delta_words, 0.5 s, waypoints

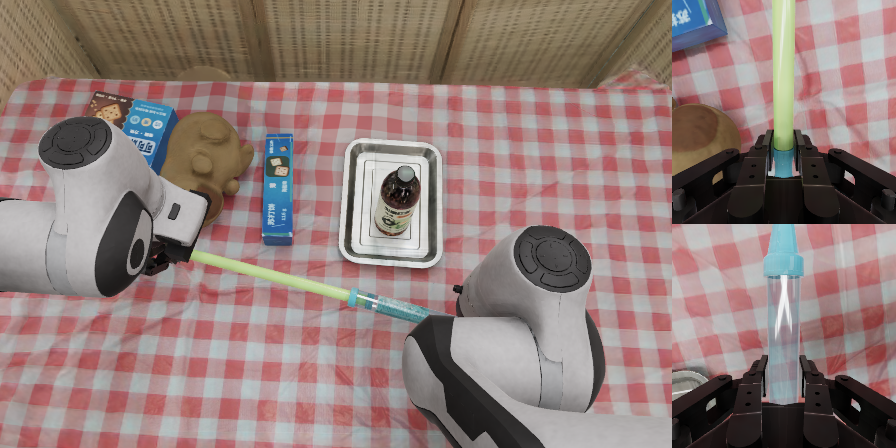R 200 760 136, 0 100 -1, -27 -1 -96, 25. L -246 757 257, 1 100 0, -26 0 -97, 17. Camera 866, 1 93 37, 100 -1 0

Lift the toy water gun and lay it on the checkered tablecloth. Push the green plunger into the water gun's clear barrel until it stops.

R right 2 up 6 tipaway 0 close 25 L up 3 near 1 tipaway 0 close 17
